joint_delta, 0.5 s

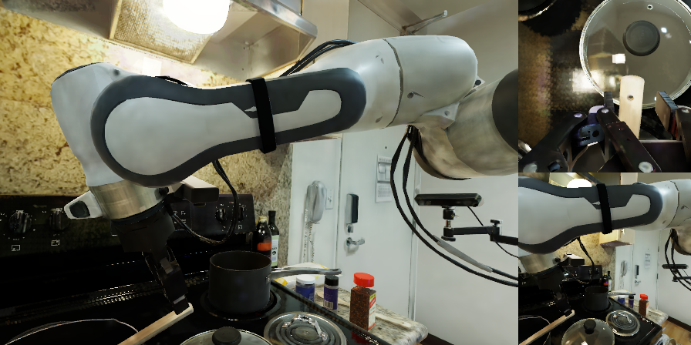R joints 17 38 13 -65 -28 86 -31, 653 195 217, -6 -43 -90, -89 43 -14, 45. Camera 344 513 418, 47 -88 1, -88 -47 5

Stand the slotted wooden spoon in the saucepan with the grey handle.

R454411498438537473520501
